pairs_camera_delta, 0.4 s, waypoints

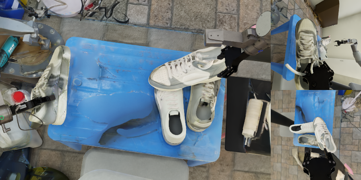R 276 -78 1086, -32 33 89, 8 -92 38, 57. L -286 30 1142, 81 -29 50, 46 -22 -86, 19. Camera 1269, 0 -25 -97

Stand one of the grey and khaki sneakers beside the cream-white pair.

R: position x=-13 y=-21 z=+26 rotation rx=+7.5 ry=+0.7 rz=-11.5 grip=-1 | L: position x=+0 y=+0 z=+0 grip=-19
